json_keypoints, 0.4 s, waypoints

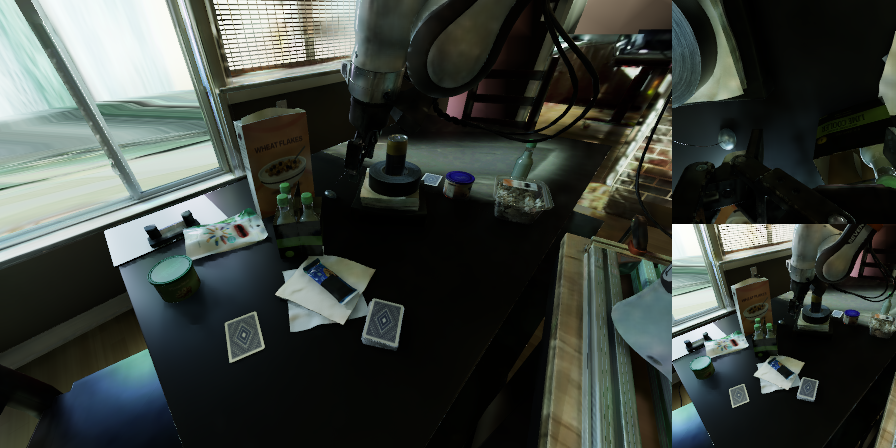R 542 -32 212, 22 -15 -96, -20 96 -19, 89. Camera 249 431 463, 51 -63 -59, -80 -60 -4
{"arm": {"points": [515.8, -14.9, 328.2, 552.9, -84.7, 222.8, 531.5, 19.7, 202.1]}}

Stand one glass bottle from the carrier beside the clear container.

{"arm": {"points": [626.2, 62.7, 336.0, 660.9, 21.9, 215.6, 590.1, 104.4, 216.4]}}
